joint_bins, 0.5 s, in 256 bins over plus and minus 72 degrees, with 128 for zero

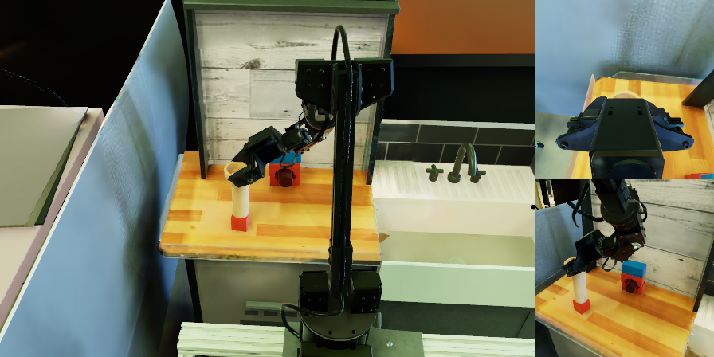R joints 6 19 29 69 64 -138, 284 161 134, -6 83 -56, 99 10 4, 40. Camera -416 59 723, 76 5 -65, 7 -100 0

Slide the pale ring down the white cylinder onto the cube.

128 141 126 135 124 116 242
